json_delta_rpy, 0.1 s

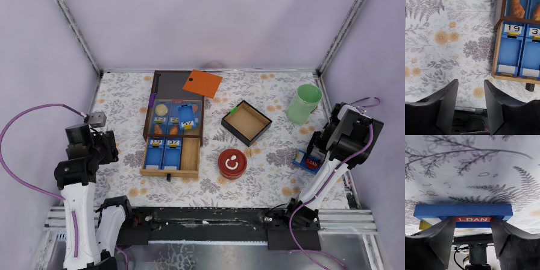R 245 -441 17, -22 14 -97, -53 -85 0, 51. L 184 335 220, 71 6 -71, 10 -100 1, 38. Camera -174 -3 966, 49 3 -87, 1 -100 -2

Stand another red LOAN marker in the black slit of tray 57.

{"right": {"position": {"x": 1.5, "y": 10.8, "z": 7.6}, "rotation": {"roll": -0.6, "pitch": -1.9, "yaw": 0.8}, "grip": 0.12}}
